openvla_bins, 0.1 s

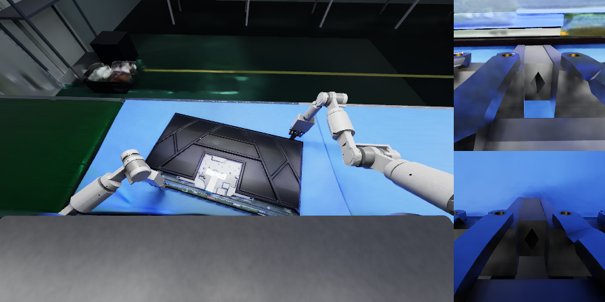R 424 -88 1006, -1 42 91, 96 26 -11, 0. L -353 201 838, -4 52 85, 95 28 -13, 0. Base. Camera 841, 0 -51 -86

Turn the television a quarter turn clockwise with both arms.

129 127 128 128 129 128 0 127 126 129 128 128 129 0 128 128 128
